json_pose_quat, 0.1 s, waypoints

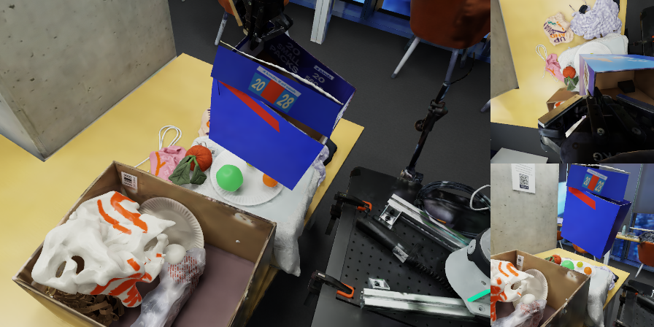R 617 -50 606, 21 -9 -97, -96 19 -22, 7. Camera 371 536 1010, 26 -57 -78, -91 -41 0
{"arm": {"position": [0.617, -0.050, 0.606], "rotation": [0.052, -0.630, 0.769, -0.102], "gripper": 0.007}}

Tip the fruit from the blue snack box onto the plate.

{"arm": {"position": [0.640, 0.037, 0.598], "rotation": [0.045, -0.765, 0.641, -0.043], "gripper": 0.000}}
